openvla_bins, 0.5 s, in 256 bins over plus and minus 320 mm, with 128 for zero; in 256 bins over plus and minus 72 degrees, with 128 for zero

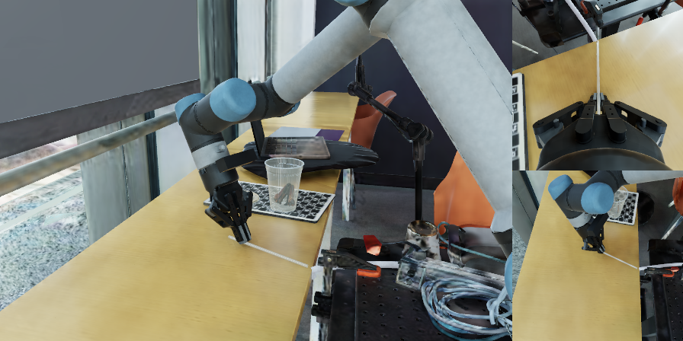R -29 131 900, 37 93 -3, -63 23 -74, 6. Camera 415, 0 -96 -30

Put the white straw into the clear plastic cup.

128 127 127 129 128 128 0
